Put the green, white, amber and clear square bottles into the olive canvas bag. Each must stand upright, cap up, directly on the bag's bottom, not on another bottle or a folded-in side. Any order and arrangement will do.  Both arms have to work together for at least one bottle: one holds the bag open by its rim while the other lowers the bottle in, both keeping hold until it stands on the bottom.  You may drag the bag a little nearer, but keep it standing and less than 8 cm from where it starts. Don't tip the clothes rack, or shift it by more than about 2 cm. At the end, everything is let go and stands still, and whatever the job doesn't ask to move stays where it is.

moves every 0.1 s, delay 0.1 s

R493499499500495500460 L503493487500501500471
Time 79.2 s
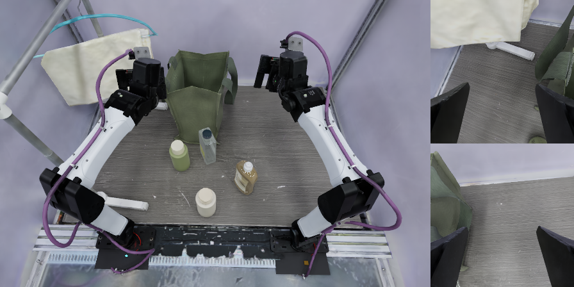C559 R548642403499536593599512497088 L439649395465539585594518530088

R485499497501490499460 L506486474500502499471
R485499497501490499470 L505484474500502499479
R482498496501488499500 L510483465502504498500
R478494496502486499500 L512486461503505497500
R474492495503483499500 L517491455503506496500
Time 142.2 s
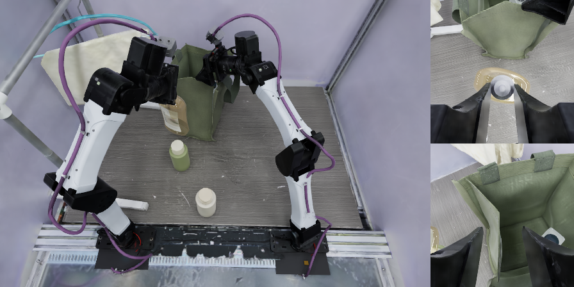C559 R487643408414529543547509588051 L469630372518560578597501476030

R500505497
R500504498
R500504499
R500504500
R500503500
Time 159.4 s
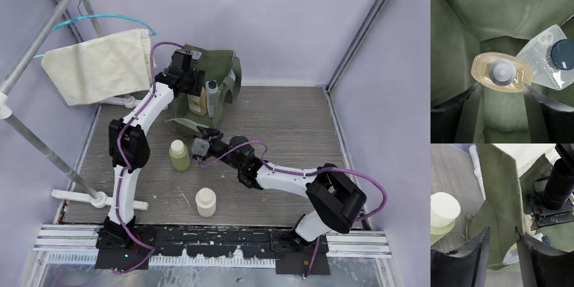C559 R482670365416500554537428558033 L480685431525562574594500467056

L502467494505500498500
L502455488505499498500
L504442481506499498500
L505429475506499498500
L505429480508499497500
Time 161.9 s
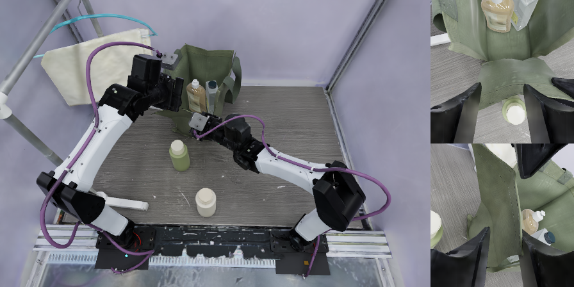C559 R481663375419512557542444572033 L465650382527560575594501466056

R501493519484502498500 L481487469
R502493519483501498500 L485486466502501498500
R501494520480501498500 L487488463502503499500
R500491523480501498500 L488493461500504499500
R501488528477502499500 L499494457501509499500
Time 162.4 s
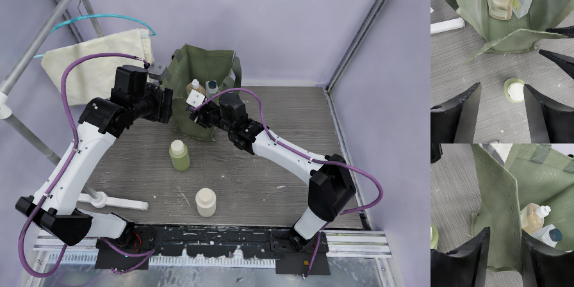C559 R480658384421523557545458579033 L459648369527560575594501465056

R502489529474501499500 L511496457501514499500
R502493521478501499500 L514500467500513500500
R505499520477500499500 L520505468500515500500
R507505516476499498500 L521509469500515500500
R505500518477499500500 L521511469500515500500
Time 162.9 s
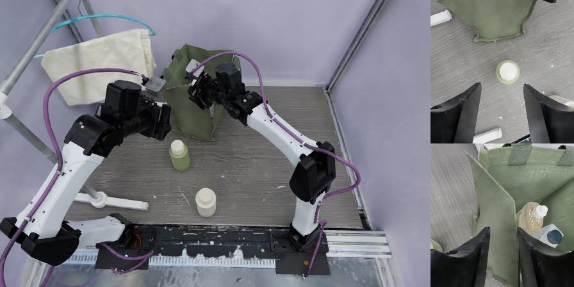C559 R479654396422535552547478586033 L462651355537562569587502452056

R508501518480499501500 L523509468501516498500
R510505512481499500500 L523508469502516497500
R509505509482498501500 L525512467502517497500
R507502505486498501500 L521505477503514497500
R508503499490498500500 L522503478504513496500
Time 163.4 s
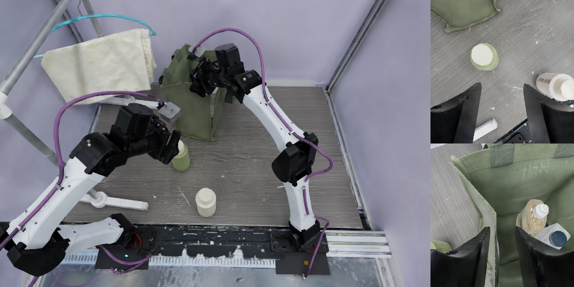C559 R480654405421541546548495587033 L470660341550565557575501434056

R508502494493498499500 L523504478504514496500
R506498494496498500500 L526509473504516496500
R505493496 L521504478504513496500
R504492498 L521504480504512495500
R504492500 L523505479503512494500
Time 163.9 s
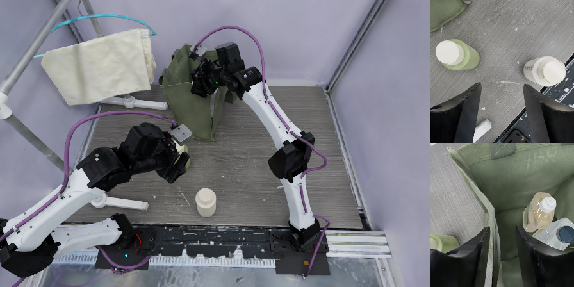C559 R481656403421545542547501588033 L475666332557566549564501423056

R503494501 L527511473503515495500
R502498501 L523506479502512495500
R500503501 L522505481502511495500
R500505500 L521503484503509494500
R499504500 L521506482503510494500
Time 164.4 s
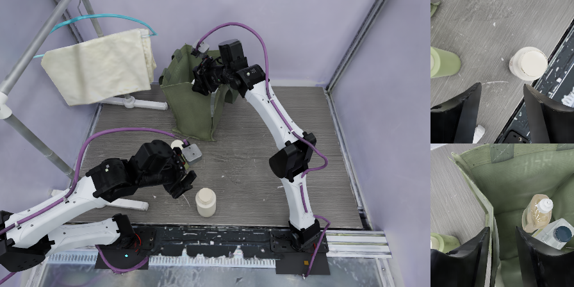C559 R482653403420544542547501588033 L482674322565566538550501413056

R500503500 L520504483502509494500
R500503500 L516498490502506494500
R499503500 L515495493502504493500
R500503500 L514495494502504494500
R500503500 L512497494502504494500
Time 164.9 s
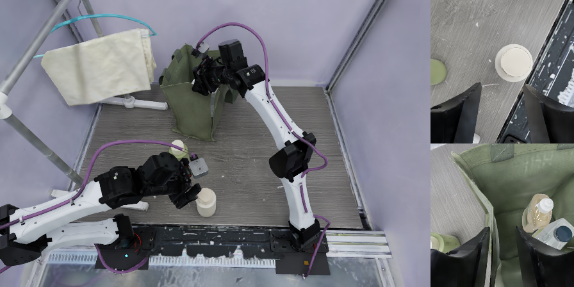C559 R482653403420544542547501588033 L485679316568566531541501409056

R500503500 L511496495502503495500
R499499501 L511495495502503494500
R499496501 L511494495501503494500
R499495501 L511494495501503494500
R499495501 L510493497501502495500
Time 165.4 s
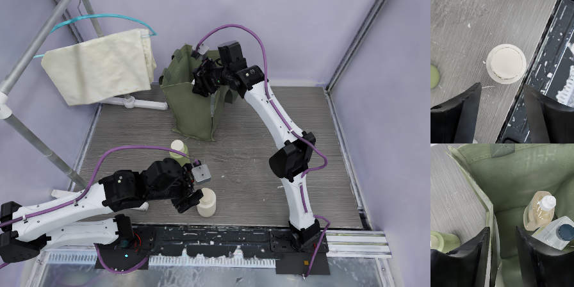C559 R482655403421545541547502588033 L487682313569566529537501407056

R499495501 L509491497501502495500
R500495501 L508490499501501495500
R500495501 L507491500501501495500
R500496501 L507491500501501495500
R500497501 L507491499501501495500
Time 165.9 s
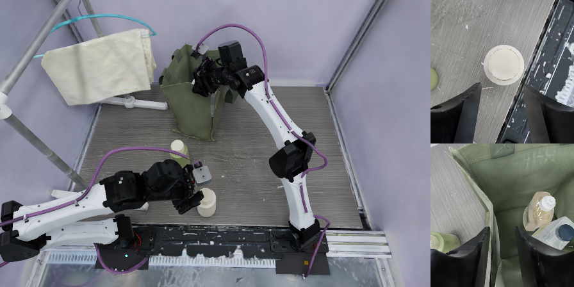C559 R482655403421545541547502588033 L488682313570565528536501407056

R500498501 L506492499501500496500
L504493499500500497500
L502495500
L500496501
L500497501
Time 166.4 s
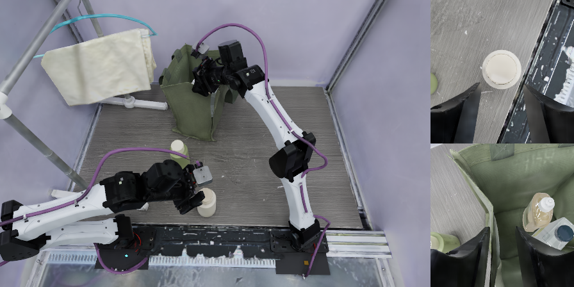C559 R482654403420544542547501588033 L489681312572563528535501406056

L500497500
L500498500
L501498500
L500498501
L500498500
L501498500
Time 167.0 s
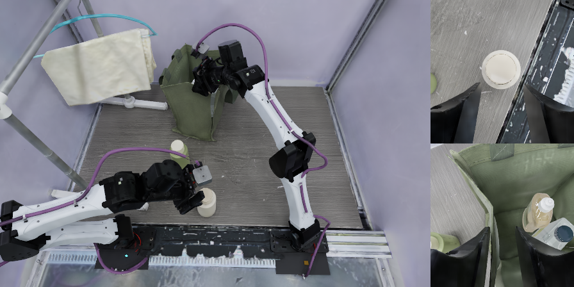C559 R482654403420544542547501588033 L489680312573563528535500406056

L501498500
L500498501
L500498501
hold
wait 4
L503510502500500500514
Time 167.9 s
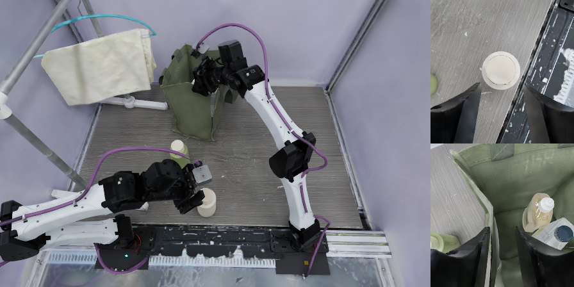C559 R482654403420544542547501588033 L490680312573562528535500406056

L506518504500501500514
L506518504500501501510
L507525504
L506526505
L506526505
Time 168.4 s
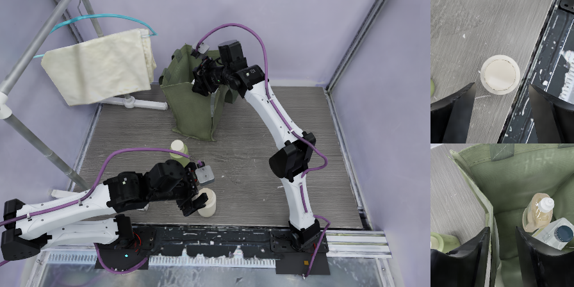C559 R482654403420544542547501588033 L492683313574562527535499406070

L504523505
L504519505
L503517504
L503518504
L502520503
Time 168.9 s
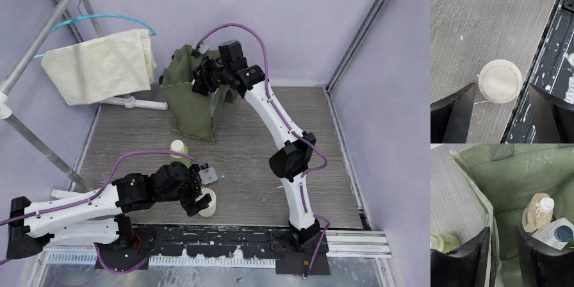C559 R482654403420544542547501588033 L494687314574562527535499406070

L502520503
L501519503
L500516503
L499513502
L497512502
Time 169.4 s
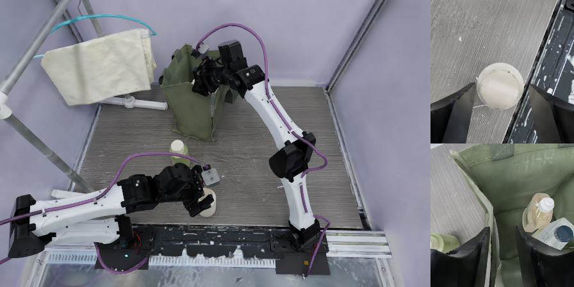C559 R482654403420544542547501588033 L495689314574562527535499406070

L497513502
L496513501
L496511501
L498507500
L500502501
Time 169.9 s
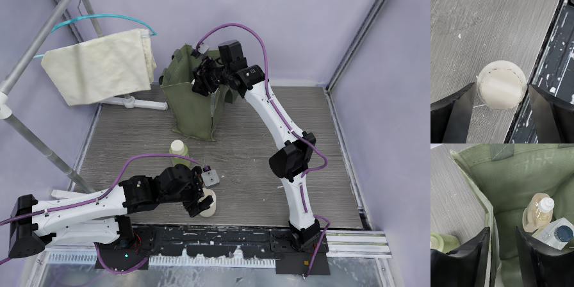C559 R482654403420544542547501588033 L494692315573563527535500406070

hold
hold
hold
hold
L500500499500500500460
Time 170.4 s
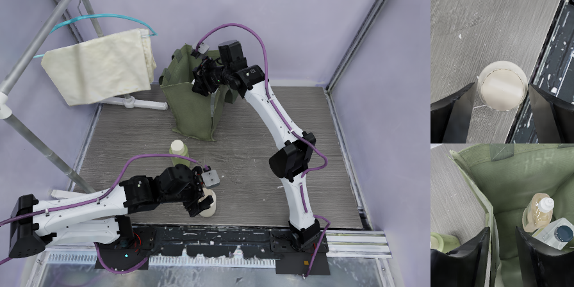C559 R482654403420544542547501588033 L495693315573563527534500406070

L500500499500500500460
L500500499500500500460
L499500500500499500460
L499500500500499500460
L499500500500499500460
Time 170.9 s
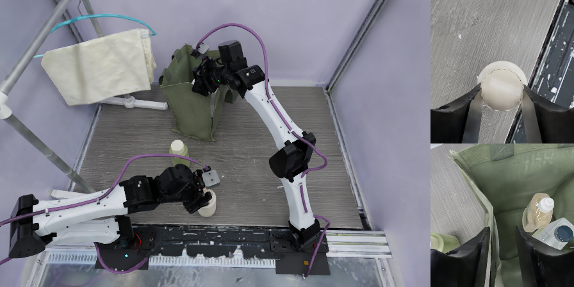C559 R482654403420544542547501588033 L495693315573563527534500406047

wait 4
L495486498
L490472497
L490471497
R499500495503500499500 L487459499501497498490
R498500490505500499500 L489446502502496495490
R497499485508500498500 L488433505504494492490
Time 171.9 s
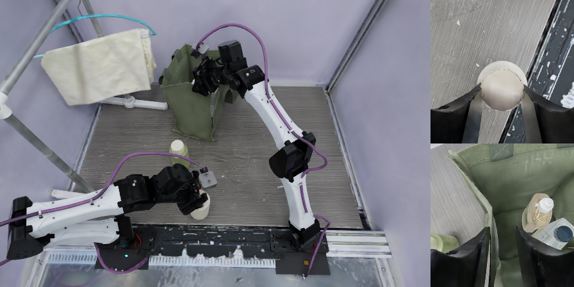C559 R482657404421545542548501588033 L488691312567570525535500406047

R499489485508500499500 L494437507505494490490
R496484479512499499500 L492439512505492490490
R494486474515498499500 L487443515504490492490
R496488470518498499500 L483440518504488493490
R497485475515498500500 L488446516505490492490
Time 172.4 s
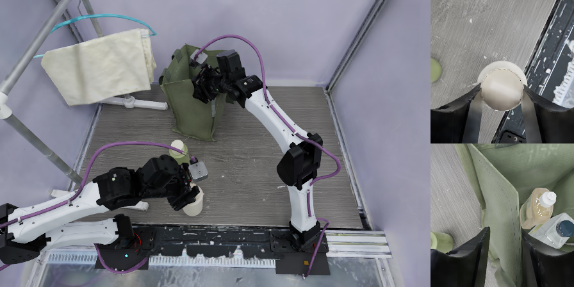C559 R482659398423544547548491587033 L483676314567568531542500409047

R497487478516498501500 L489445519506490491490
R498488480519499502500 L487446522505489492490
R501492475520499501500 L483441527505486492490
R499484479518498502500 L490447522506489492490
R497478481520498504500 L491449523506490492490
